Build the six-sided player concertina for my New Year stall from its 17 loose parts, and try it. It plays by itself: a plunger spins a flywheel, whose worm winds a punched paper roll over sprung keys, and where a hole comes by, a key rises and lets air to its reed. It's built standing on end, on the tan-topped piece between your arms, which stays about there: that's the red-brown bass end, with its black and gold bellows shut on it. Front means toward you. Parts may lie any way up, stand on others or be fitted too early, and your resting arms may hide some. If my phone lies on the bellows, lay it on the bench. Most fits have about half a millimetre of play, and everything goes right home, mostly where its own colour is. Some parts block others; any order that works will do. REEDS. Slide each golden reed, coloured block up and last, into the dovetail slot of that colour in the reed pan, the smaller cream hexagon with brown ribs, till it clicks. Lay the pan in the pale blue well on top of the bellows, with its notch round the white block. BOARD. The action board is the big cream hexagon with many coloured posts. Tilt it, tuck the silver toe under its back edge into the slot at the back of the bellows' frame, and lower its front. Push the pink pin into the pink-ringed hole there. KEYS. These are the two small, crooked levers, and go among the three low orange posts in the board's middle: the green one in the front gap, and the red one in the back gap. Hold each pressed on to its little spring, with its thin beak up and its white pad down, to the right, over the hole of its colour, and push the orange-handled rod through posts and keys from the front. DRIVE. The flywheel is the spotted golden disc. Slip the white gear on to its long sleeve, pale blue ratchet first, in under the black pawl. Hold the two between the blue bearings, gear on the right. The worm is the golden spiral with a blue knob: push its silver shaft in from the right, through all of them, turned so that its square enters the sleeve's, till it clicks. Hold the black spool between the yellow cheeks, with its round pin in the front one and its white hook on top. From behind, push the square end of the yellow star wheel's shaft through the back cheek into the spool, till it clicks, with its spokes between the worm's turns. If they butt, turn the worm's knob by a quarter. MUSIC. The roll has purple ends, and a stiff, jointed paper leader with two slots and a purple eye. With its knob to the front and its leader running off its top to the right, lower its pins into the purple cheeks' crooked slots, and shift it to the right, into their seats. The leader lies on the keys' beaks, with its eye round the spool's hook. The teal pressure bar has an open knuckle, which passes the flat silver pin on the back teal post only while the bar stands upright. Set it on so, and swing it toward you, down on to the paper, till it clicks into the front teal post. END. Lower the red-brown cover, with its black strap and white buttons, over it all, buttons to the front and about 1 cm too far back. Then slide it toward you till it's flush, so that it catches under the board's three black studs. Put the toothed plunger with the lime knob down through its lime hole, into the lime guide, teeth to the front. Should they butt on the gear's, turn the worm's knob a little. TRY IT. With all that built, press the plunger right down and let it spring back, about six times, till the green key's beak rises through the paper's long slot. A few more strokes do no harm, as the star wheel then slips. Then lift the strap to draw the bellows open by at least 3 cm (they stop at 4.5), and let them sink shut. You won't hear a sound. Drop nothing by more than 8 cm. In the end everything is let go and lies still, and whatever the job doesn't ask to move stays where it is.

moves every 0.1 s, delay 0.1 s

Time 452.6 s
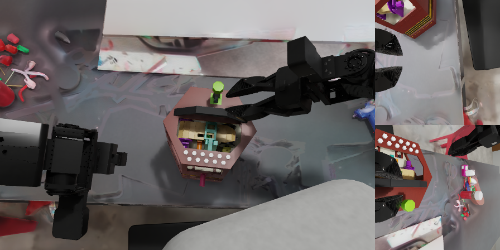C572 R521658316424564509511500599028e630571266 L459675289504598520401501512018e388581238

R501507496
R502507497
R502507496
R501507497
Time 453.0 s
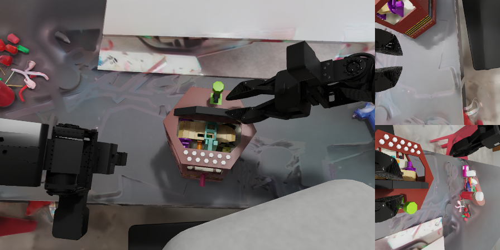C572 R521659315424564509511500599028e630572266 L459675289504598520401501512018e388581238

R501507496
R501507496
R501507496
R501505497
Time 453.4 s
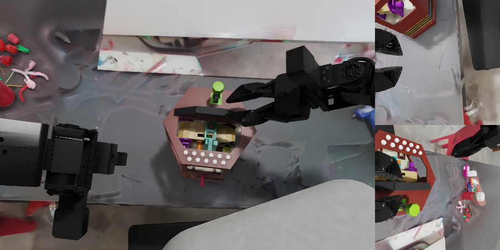C572 R521661314424564509511500599028e630573266 L459675289504598520401501512018e388581238

R501503498
R501502499
R501502499
R501502499
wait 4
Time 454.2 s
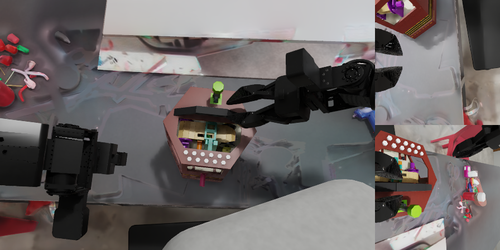C572 R522662314424564509511500599028e630573266 L459675289504598520401501512018e388581238

R497502500
R495504501
R494504500
R495503502
R495502502
